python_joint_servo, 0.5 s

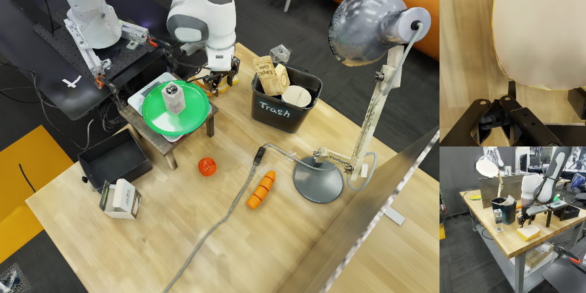R joints -3 29 14 -137 -28 166 41, 476 137 25, 4 1 -100, 10 99 1, 61. Camera 892 -335 805, -31 34 -89, 74 67 0
arm.servo_j([-0.047, 0.498, 0.249, -2.387, -0.490, 2.893, 0.718])
arm.gripper.move(0.061)

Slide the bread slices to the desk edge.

arm.servo_j([-0.082, 0.471, 0.312, -2.487, -0.592, 2.909, 0.494])
